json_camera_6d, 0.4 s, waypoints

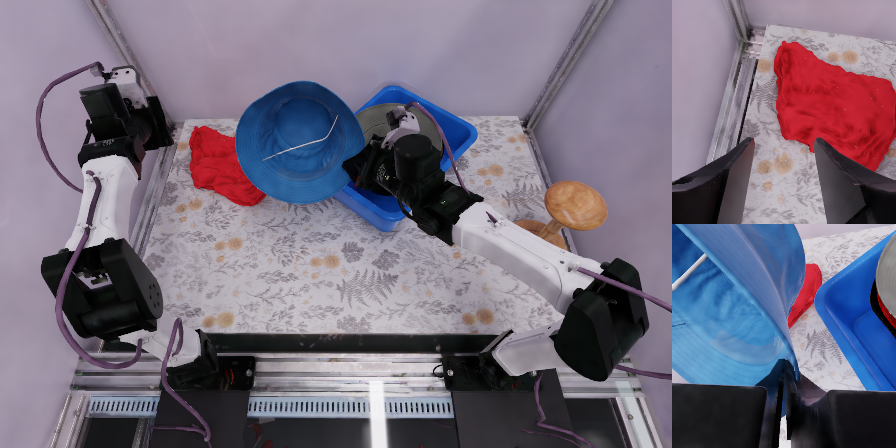R 27 -123 743, -55 -55 63, 76 -3 64, 1. L -404 -208 816, -14 -53 84, 99 -15 6, 50. Camera 859, -2 -51 -86
{"right": {"position": [0.027, -0.123, 0.743], "rotation": [0.338, -0.832, -0.440, 0.765, -0.030, 0.644], "gripper": 0.001}, "left": {"position": [-0.404, -0.208, 0.816], "rotation": [-0.094, -0.834, -0.544, 0.986, -0.154, 0.065], "gripper": 0.050}}

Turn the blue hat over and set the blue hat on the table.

{"right": {"position": [-0.099, -0.087, 0.737], "rotation": [-0.249, -0.378, -0.892, 0.674, -0.729, 0.121], "gripper": 0.000}, "left": {"position": [-0.404, -0.208, 0.816], "rotation": [-0.096, -0.834, -0.544, 0.986, -0.155, 0.064], "gripper": 0.050}}
